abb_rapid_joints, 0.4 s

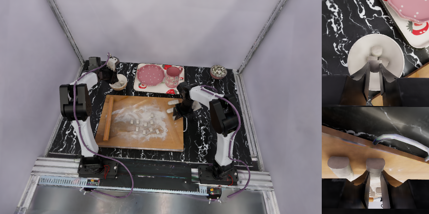R joints 26 117 80 -54 -8 91, 305 -90 32, -7 12 -99, -91 -42 1, 18. L joints 6 120 87 -14 30 27, 528 297 89, 65 -43 -63, -55 -84 1, 17. Camera -162 1 934, 51 0 -86, 4 -100 2
T_ROB_R: MoveAbsJ [26.0,116.7,80.0,-54.5,-7.8,91.1], vmax, fine, tool0;
T_ROB_R: g_MoveTo 18.0;
T_ROB_L: MoveAbsJ [5.9,119.8,86.9,-14.1,30.0,27.2], vmax, fine, tool0;
T_ROB_L: g_MoveTo 16.6;

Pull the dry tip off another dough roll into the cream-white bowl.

T_ROB_R: g_MoveTo 44.5;
T_ROB_L: MoveAbsJ [5.9,119.6,86.8,-14.0,30.0,27.1], vmax, fine, tool0;
T_ROB_L: g_MoveTo 44.3;
